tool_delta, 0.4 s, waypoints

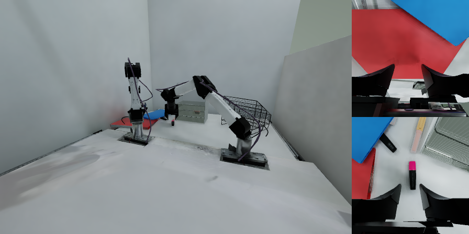R -33 340 1087, 1 74 67, 100 -2 1, 54. L -321 354 1129, 4 99 14, 98 -1 -20, 80. Camera 399, 0 29 96, 100 0 0

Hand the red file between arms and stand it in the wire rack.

R491503532498497497499 L502498511501502500500
